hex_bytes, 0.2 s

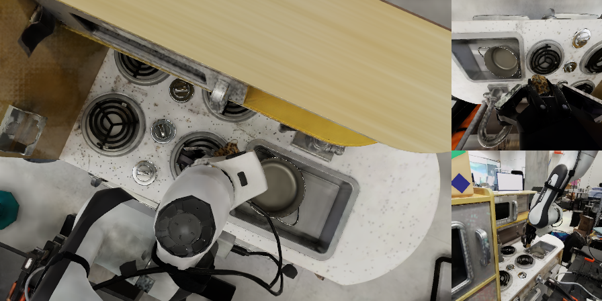R -9 838 9, 11 97 23, -91 0 42, 41. Camera 942, 0 100 3, 100 0 0

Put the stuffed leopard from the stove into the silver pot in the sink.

84B5B88468328C38D3FC6
